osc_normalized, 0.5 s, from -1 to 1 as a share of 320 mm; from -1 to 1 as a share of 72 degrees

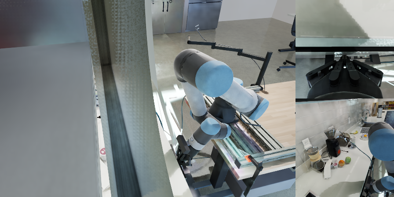R 332 182 -89, 45 -7 -89, 1 -100 8, 1. Camera 631 762 774, -19 -79 -58, -97 24 0

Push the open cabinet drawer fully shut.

[0.050, 0.001, -0.002, -0.001, -0.020, 0.001, 1.00]
